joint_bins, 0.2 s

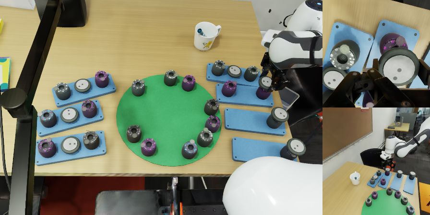R joints -61 67 40 -91 -57 136 -97, 591 -284 91, 0 0 -100, -98 -18 0, 61. Camera -12 202 877, 53 -10 -84, -5 -100 9

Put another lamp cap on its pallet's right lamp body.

128 130 127 131 128 128 127 61
